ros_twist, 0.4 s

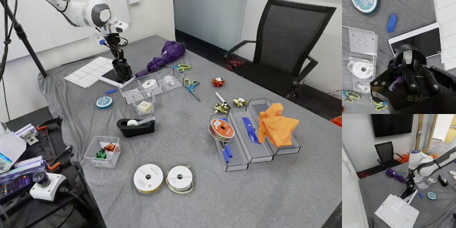R 595 254 119, 1 1 -100, 0 100 1, 27. Camera 271 -752 633, 39 63 -67, 81 -58 -7

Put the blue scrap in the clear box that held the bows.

twist: {linear: {x: -0.103, y: -0.055, z: 0.082}, angular: {x: -0.01, y: -0.01, z: -0.34}}
gripper: {position: 0.041}
